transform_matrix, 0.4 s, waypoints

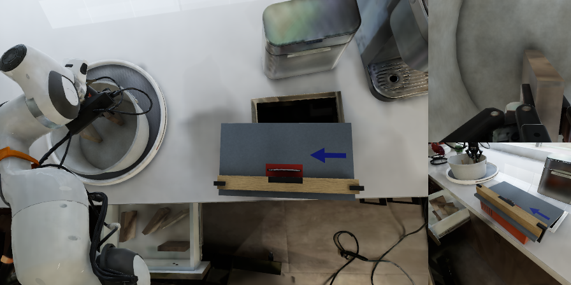R 667 318 108, -4 -3 -100, -66 75 0, 17. Camera 456 -173 881, 17 17 -97, 9 -98 -16
matrix: -0.746 -0.664 -0.036 0.667 -0.664 0.747 -0.032 0.318 0.048 0.000 -0.999 0.108; gripper: 0.017

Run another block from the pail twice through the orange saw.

matrix: -0.725 -0.687 -0.041 0.637 -0.686 0.727 -0.036 0.243 0.054 0.002 -0.999 0.246; gripper: 0.000
